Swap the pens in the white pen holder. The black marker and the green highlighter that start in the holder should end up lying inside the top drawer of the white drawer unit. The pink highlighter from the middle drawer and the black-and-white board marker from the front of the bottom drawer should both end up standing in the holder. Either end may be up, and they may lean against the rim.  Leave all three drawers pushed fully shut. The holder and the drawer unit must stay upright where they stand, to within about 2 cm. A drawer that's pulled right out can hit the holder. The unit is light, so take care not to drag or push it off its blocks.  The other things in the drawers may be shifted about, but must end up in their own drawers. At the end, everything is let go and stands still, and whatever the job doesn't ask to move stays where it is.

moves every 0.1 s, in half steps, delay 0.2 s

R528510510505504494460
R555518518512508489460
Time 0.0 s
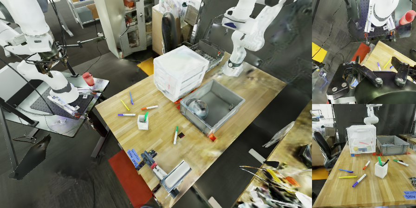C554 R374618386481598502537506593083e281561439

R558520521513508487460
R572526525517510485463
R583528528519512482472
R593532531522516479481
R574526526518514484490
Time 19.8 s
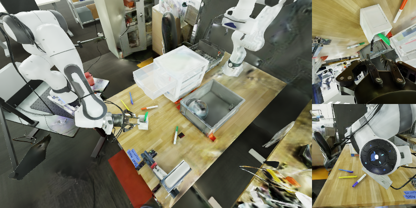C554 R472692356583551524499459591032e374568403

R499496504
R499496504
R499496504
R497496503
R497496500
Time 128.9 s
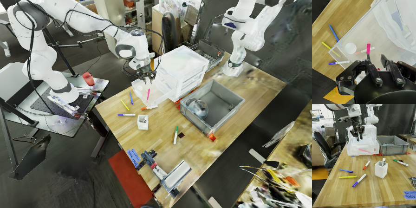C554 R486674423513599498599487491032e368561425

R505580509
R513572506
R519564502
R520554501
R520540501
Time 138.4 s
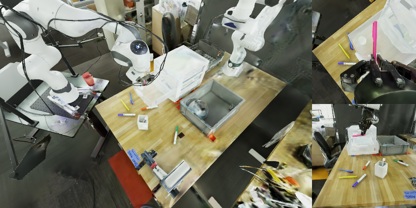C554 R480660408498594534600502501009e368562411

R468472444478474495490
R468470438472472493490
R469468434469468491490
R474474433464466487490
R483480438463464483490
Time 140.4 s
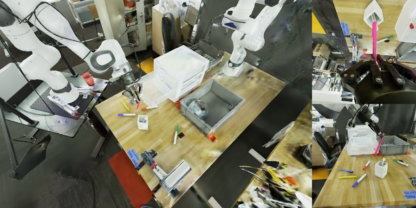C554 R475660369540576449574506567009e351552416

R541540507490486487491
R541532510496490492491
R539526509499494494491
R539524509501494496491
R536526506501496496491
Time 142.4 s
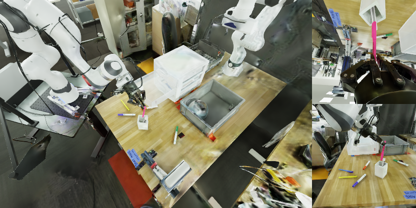C554 R481673368553564445567507573009e362558413

R496498502
R496496502
R494496501
R494496501
R494496501
R494496501
R494496501
R494498501
R494500501
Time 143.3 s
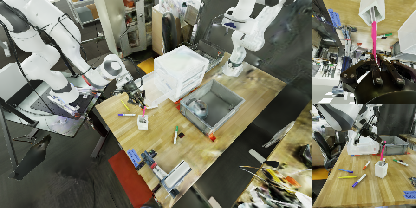C554 R481672369553565445567507574009e362558413

R494502501
R494502501
hold
hold
hold
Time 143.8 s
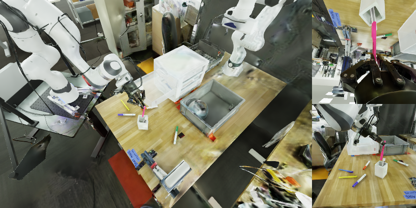C554 R481672369553565445567507574009e362557414

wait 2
R504510498
R508522499
R506538499
R503552500
R500568500
R499576502
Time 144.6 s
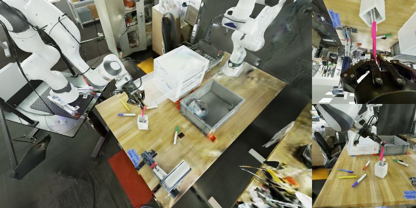C554 R480674369554565446567507574009e362558413

R499582502
R502580501
R506560499
R507554501
R511546499
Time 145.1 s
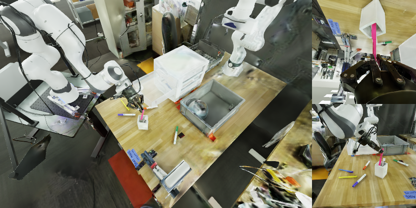C554 R477686370553566447566507575009e367561412

R511544499
R513540497
R513536497
R515532497
R515530497
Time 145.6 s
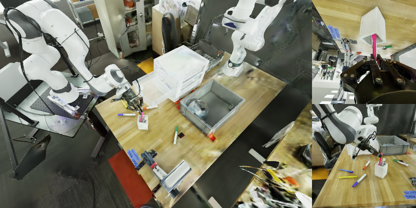C554 R476693371553566447566507574009e371563412

R517530495
R517530495
R517528495
R519522495
R519518495
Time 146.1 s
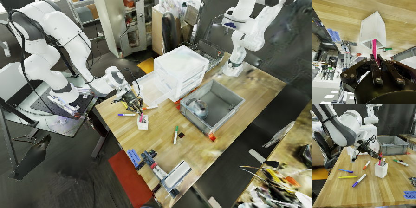C554 R475696371553566447567507574009e372565411

R519514495
R519512495
R521512494
R521512494
R518512497
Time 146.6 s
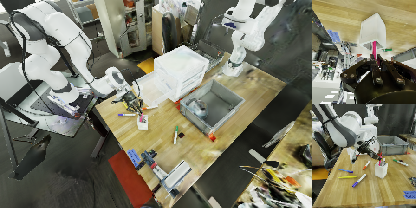C554 R475697371553566446567507574009e373565411

R514510498
R508506499
hold
hold
R497494500
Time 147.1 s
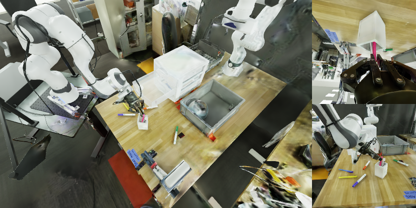C554 R477699370553565445567507574009e375567410

R497496500
R496496502
R496496502
R496496502
R496496502
R496496502
R496496502
R496496502
R496496502
R496496502
R494498501
R494500501
R494500501
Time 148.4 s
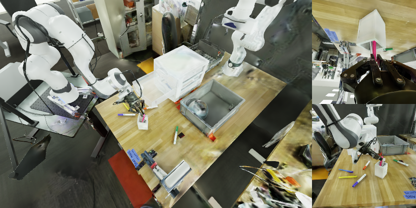C554 R478699370553565445567507574009e375567410

hold
hold
hold
hold
hold
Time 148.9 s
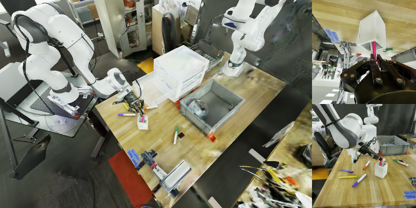C554 R477699370553565445567507574009e375567410

R501500498500500500514
R501500498500500500514
R501500498500500500513
R501500498500500500505
hold
hold
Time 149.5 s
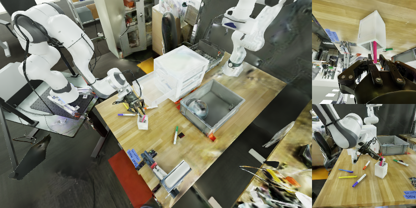C554 R477699370553565445567507574023e375567410

hold
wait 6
R485482503
R467462506
R455424505
R445390502
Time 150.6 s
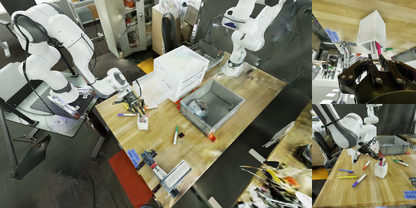C554 R477698370553565445567507574022e374566411

R447392509513502513500
R451404517524504524500
R459436526533504532500
R468462530538504536500
R473484530535502530500
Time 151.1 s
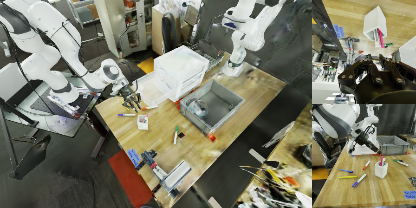C554 R471682371549570449568506573022e362558413

R476498527530500527500
R478500531533500529500
R478498534537502530500
R477496535542502534500
R474496538545502534500
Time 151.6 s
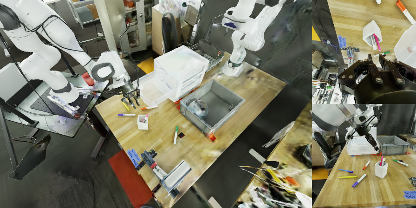C554 R468677375534587463569503572022e355555413

R476494542549500532500
R482498545552500521500
R489502545554500513500
R492512545556498501500
R492518545555498493500
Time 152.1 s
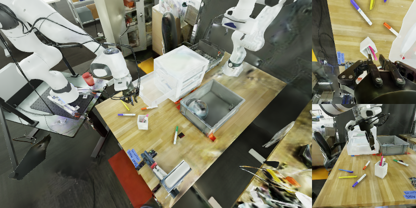C554 R464676380519598489571494570022e353554413

R493524543552498483500
R493530543549500475500
R493536541545500470500
R497538536542502464500
R499538530537504460500
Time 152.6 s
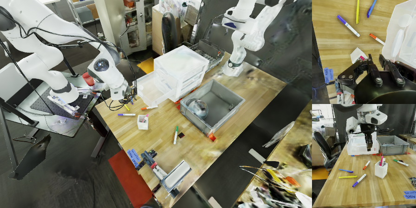C554 R462678386527594520569467564022e352554411

R500538528535506459500
R501538527535506459500
R501536527535506459500
R505532529538504459500
R506528531541504456500
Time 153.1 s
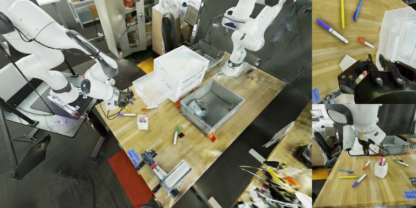C554 R460684391548578539559438552022e353555406

R520524536540504457500
R530524542537506458500
R554516551527504470500
R572510561518504481500
R586500562510504488500
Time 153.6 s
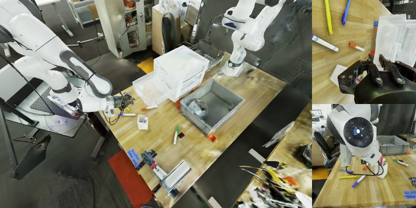C554 R460689396565555553543417535022e356559398

R593492560508504491500
R597496558504504495500
R597504558
R582508545503506500500
R585510548504506498500
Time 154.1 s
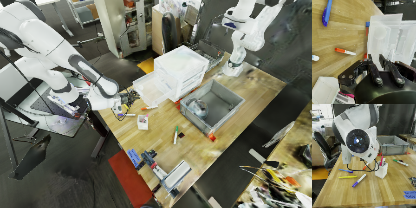C554 R470689407567548556537412532022e361563395

R588510550506508499500
R593510554506508499500
R600510560504508501500
R603510563504506501500
R603510563504506501500
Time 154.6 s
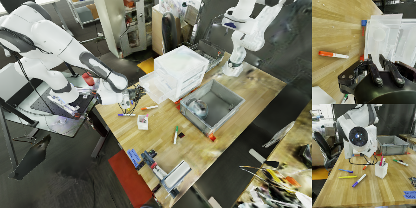C554 R482689416568548556536412532022e367566396

R602510564507508501500
R599510562509508502500
R593510557509510502500
R573510541507510503500
R565510534507510503500
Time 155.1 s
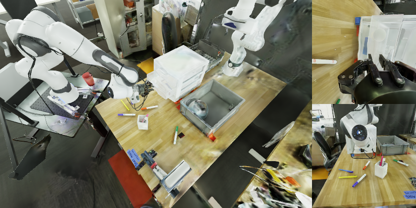C554 R496689427567548556535412533022e375572398

R557510528507510503500
R554510525506508502500
R548510523506508502500
R544510522507508503500
R541510520507508503500
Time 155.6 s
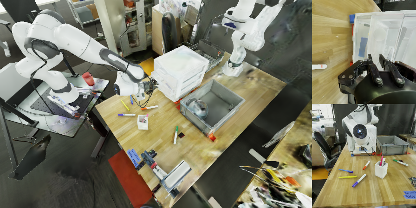C554 R503689432568548556535412533022e380575399

R539510519507508503500
R537510517506508502500
R537510517505508504500
R534510515505508504500
R531510512506508505500
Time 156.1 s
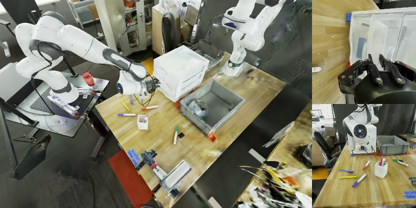C554 R507689435568547556534412533022e382577400

R525508510506508505500
R522510508506508505500
R519510505505508504500
R519510505505508504500
R519510505505508504500
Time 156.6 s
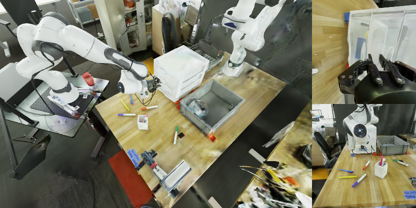C554 R508689436568548556535412533022e383578401

R517508504506508502500
R512508504504504501500
R505508504
R500506500
hold
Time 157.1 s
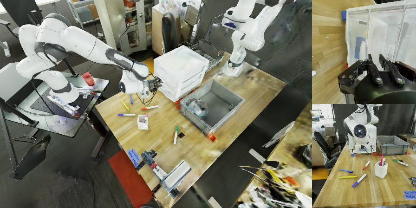C554 R511690437569547555537412529022e385580401

hold
hold
hold
hold
hold
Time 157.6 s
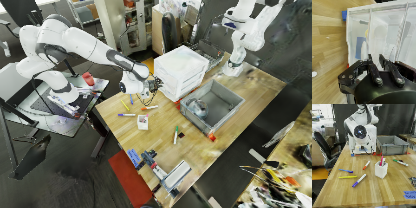C554 R511690437569547555537412529022e385581401

hold
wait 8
R483486489500500500511
R468478476500500500511
R455470469500500500508
R448468466
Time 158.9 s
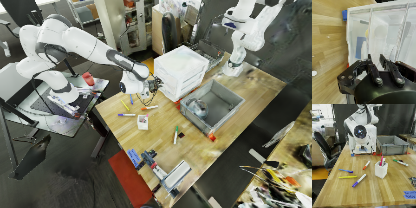C554 R511690436569547555537412530029e385580401

R447466467
R450470473
R454478478
R462488487
R463494491
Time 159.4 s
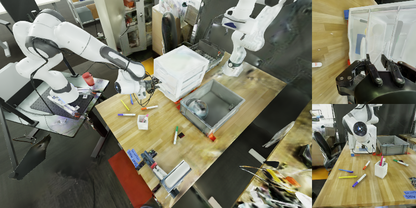C554 R506685431570547554536412531033e380575401

R466494491505500504500
R468494489505500504500
R467492486505500504500
R467490486505500504500
R472492490505500504500
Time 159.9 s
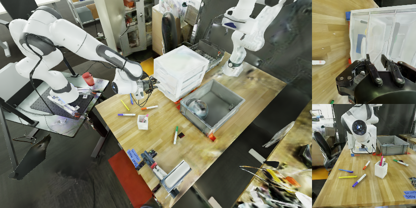C554 R503684429570547554536412531033e377572401

R477496494505500504500
R478498498505500504500
R482500501505500504500
R483500499505500504500
R483500499505500504500
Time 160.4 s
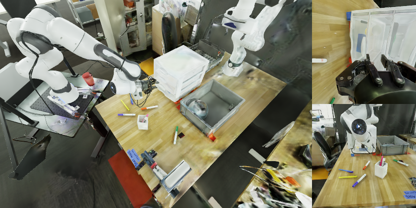C554 R501683428570547553536412531033e375570401

R486500499505500504500
R490498500
R494498501
R497498503
R499500504
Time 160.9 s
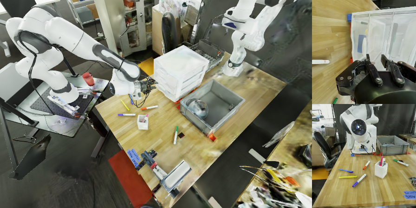C554 R499683427570547554537412529033e375570401

R502500504
hold
hold
hold
hold
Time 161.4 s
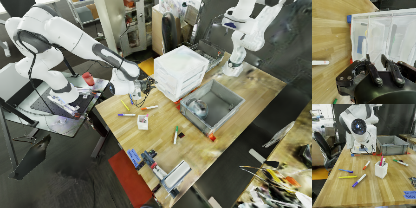C554 R499682428569547555537412529033e374569401

hold
hold
hold
hold
hold
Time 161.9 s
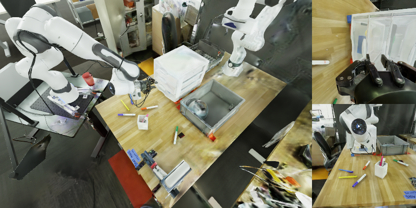C554 R499682428569547555537412529033e374569401

hold
hold
hold
hold
hold
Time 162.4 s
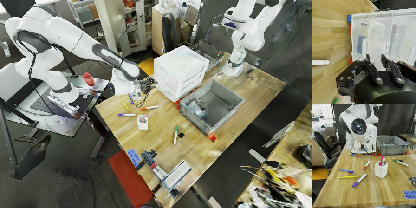C554 R499682428569547555537412529033e374569401

hold
hold
hold
hold
hold
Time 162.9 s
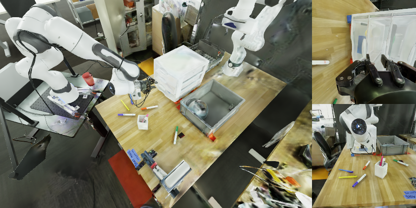C554 R499682428569547555537412529033e374569401

done
